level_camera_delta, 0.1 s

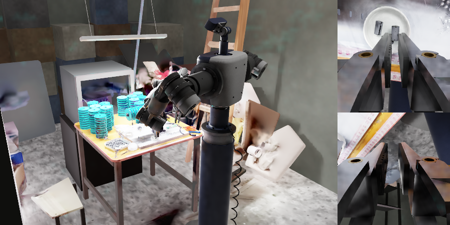R 55 751 1896, -14 84 -52, 97 0 -25, 12. L -76 831 1857, 0 100 0, 72 0 70, 7. Camera 860, 0 34 94, 100 0 0

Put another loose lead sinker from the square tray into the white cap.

R500500500500500500501 L500498501500500500497
